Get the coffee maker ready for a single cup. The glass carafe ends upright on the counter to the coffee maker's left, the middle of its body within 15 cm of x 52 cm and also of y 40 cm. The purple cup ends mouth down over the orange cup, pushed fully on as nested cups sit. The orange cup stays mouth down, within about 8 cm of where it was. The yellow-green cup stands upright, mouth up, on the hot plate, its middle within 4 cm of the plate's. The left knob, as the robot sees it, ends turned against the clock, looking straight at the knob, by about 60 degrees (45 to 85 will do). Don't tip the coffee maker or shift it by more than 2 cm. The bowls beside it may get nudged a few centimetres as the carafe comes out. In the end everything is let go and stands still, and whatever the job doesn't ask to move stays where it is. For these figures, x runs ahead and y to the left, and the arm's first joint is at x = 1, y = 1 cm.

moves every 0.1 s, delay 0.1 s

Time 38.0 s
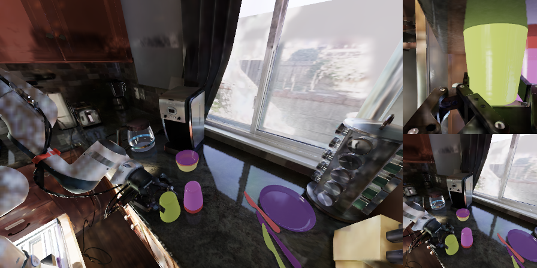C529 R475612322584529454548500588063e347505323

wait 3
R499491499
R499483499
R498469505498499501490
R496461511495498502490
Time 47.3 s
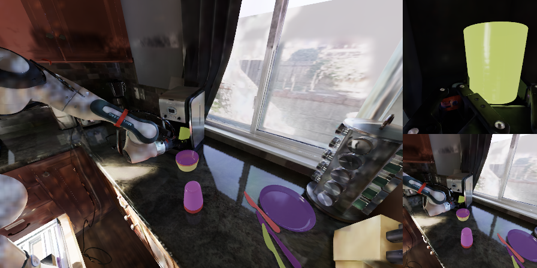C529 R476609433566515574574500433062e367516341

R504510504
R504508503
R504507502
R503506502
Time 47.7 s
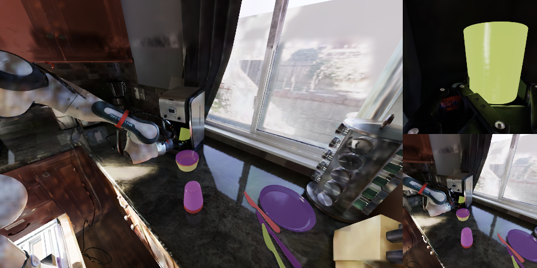C529 R477611434566516574575500433062e366518342

R503504501
R502504500
R501504499
R501504499
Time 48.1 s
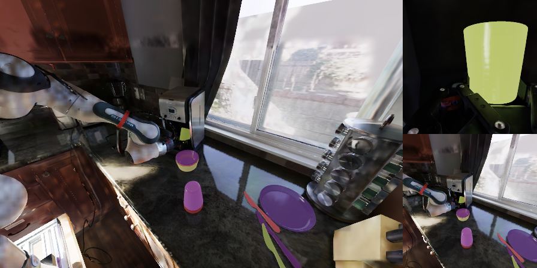C529 R477611435566515574575500434062e366520343

R500504498
R500504498
R500503498
R500503498
R500503498
R500503498
R500503498500500500516
R500503498500500500516
R500503498500500500516
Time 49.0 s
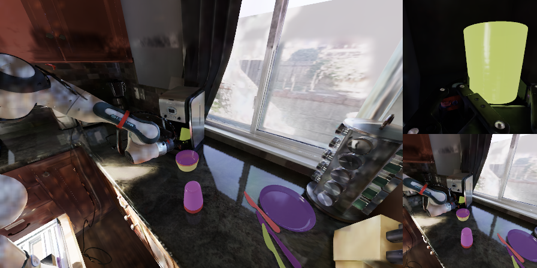C529 R477611435566515574575500434065e366520343

R500502499500500500512
R499497501
R499494502
R499492503
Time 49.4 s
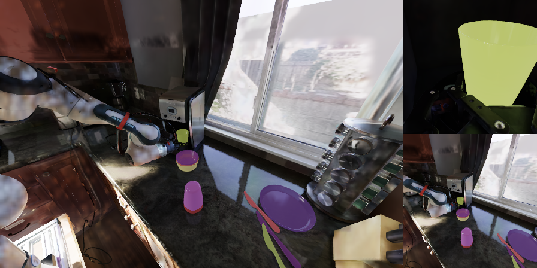C529 R478614434566516574575500433079e366522344

R499493501
R500494500
R500495499
R500495498
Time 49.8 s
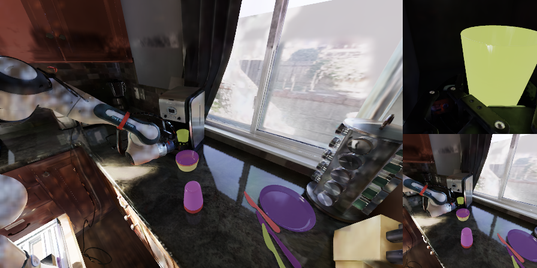C529 R477613435565516574575500434079e366521344

R500497498
R495496491
R489496485
R479494474
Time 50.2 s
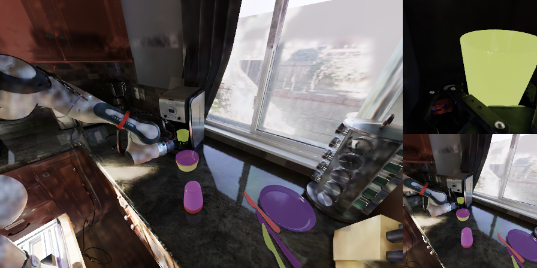C529 R477612434566516574574502433079e366520343

R469491467
R470491469
R468486467e472479475
R468482465500498497500e473477471
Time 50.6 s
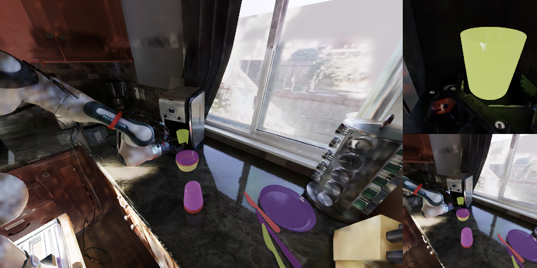C529 R471611428566516573574502433079e361516339

R469479464501498497500
R464471460501495497500
R461463456502494497500
R460451458502493497460
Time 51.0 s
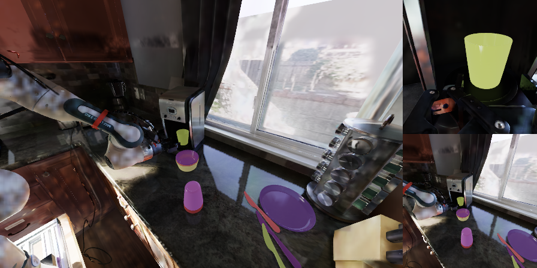C529 R463605419565514575575501434079e354509330

R459445461501492498460
R463440472500493499460
R468438481499494500464e499455425
R473442489498496501474
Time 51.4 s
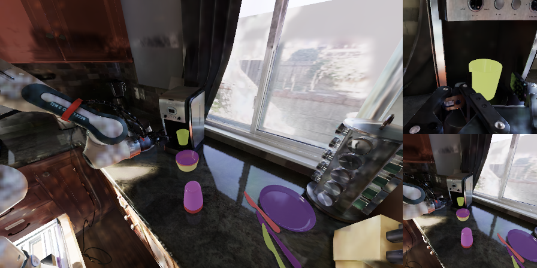C529 R454586410562509578578501438052e349496313

R477444496497497501483
R481452500497497500493e492487455
R484457502497497499500e493492463
R489470502498497498500
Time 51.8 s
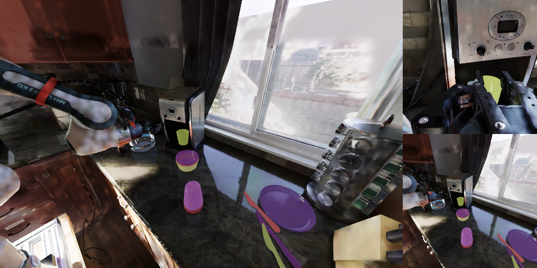C529 R449571408561511578579503438030e349489297

R492481503498497498500
R494490502498498498500
R495494502497498498500
R495494503497498498500
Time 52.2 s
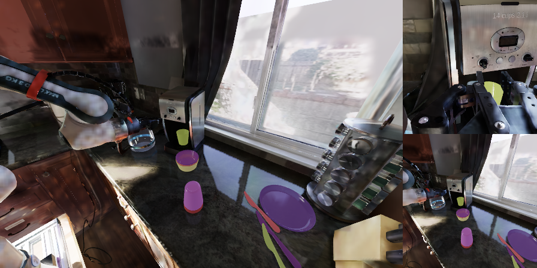C529 R448566408561511579579503438030e348488292

R495493503498498498500
R496493503499498498500
R497494502
R498496500
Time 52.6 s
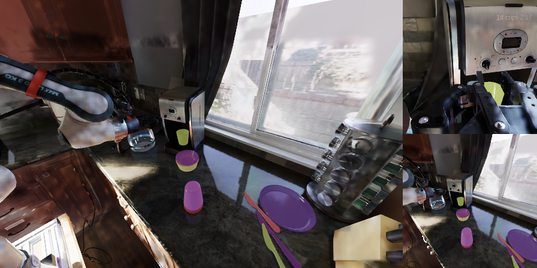C529 R447566408560512579580501440030e348487292

R499498499
hold
hold
hold
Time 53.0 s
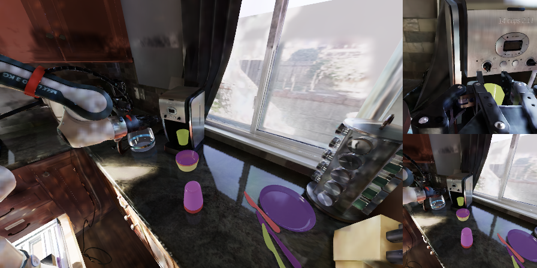C529 R447565408560512579580500440030e347488291

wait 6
R506502506
R510503511
R513503515500501500500
R514502518e534487513
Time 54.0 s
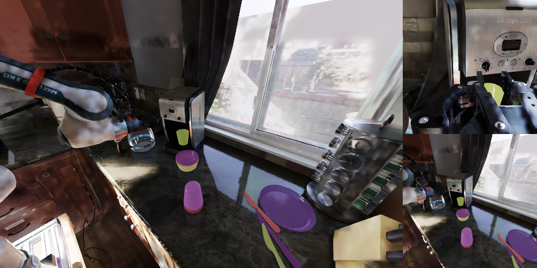C529 R448565408560512579580500439030e348488292

R511500517e535485508
R510500517
R510501516
R511500516
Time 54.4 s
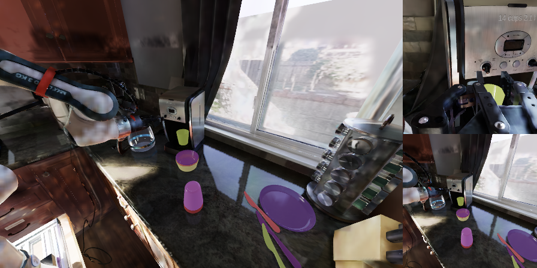C529 R450566411560513579580500439030e352486294

R511499516e537487506
R510499516e537487505
R509498515
R508499512
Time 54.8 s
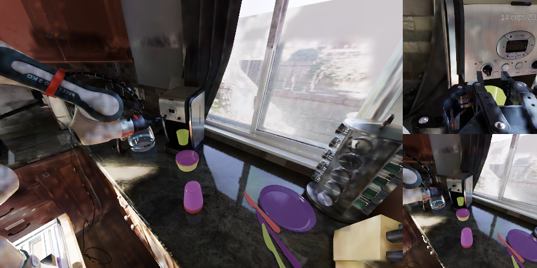C529 R451566413560513579580500440030e358484295

R507498510
R505497508
R504496507
R504495507
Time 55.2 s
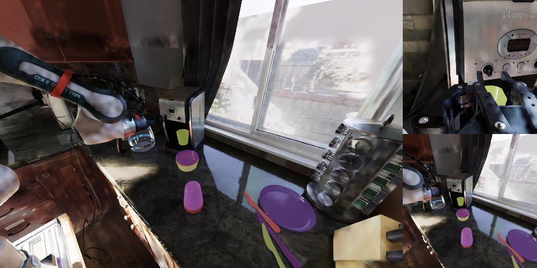C529 R452567414559514579580501440030e362483296

R504496505
R504498503
R503500501
hold
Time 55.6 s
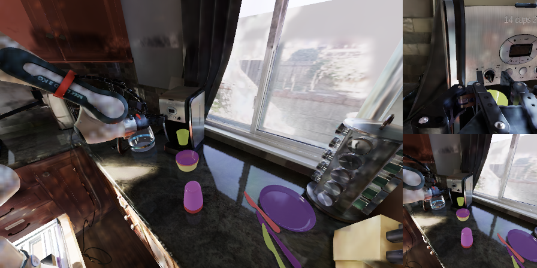C529 R453566416560512579580500439030e364482296

hold
hold
hold
hold
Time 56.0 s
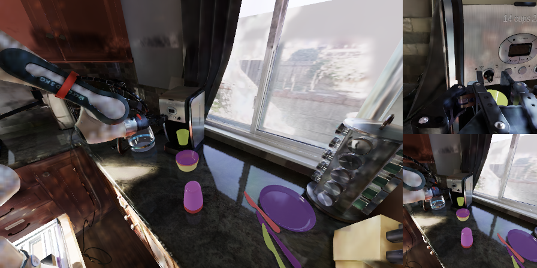C529 R454566416560512579579500439030e365482296

R499499500500500500469
R499499500500500500469
R499499500500500500472
R499499500500500500482
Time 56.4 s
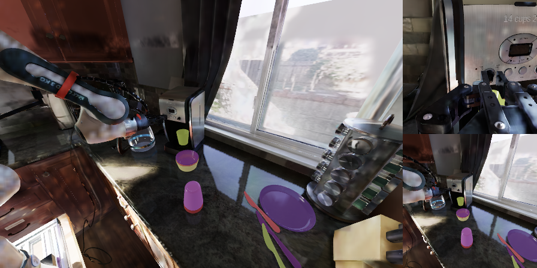C529 R453566416560512579579500439013e365482296

R502499498500501500491
R502499498500501500491
R502499498500501500491
R502499498
R502499498
R502499498
R502499498
R502499498487498483491
R502499498474495465491
R502499498463493451491
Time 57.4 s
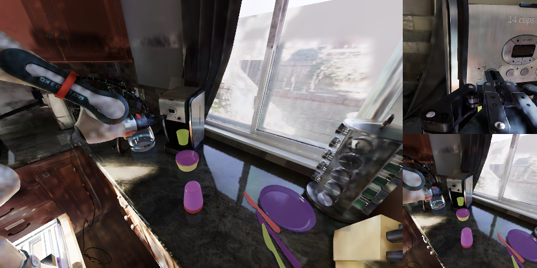C529 R453566417560512579580492440009e363483297

R501499498457492444491e447530520
R501499498454491440491e445535521
R501499499453490439491
R501499499465493456491
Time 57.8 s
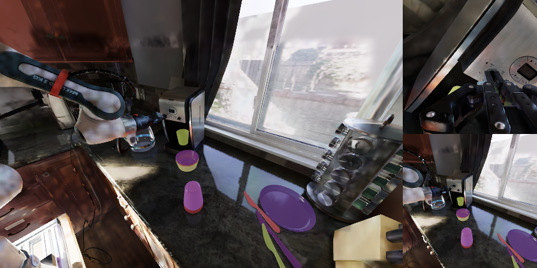C529 R453566416561511579562432461008e352489301

R500500499478496473491e471523511
R500500500488498486491e484513506
R500500500493498493491
R500501500495498497491
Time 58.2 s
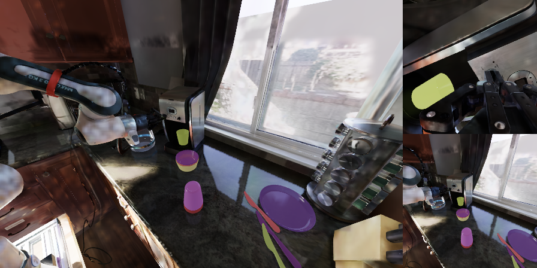C529 R453566416561510579541411480008e343495305

R500501500496498498491
R500501500497499499491
hold
hold
